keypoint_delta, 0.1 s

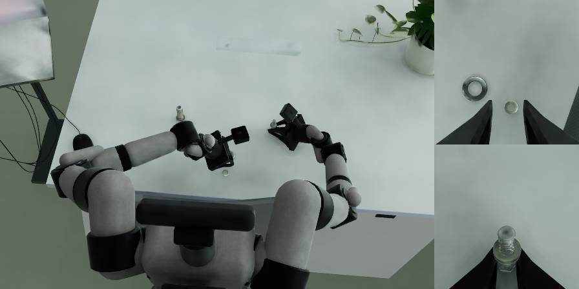R 176 1285 824, -77 46 44, 49 0 87, 17. L 33 1227 681, 48 86 13, 28 -1 -96, 30. Camera 1297, 0 86 51, 100 0 0

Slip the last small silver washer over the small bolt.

R500500500509500515491500485 L490523493497501493496501502
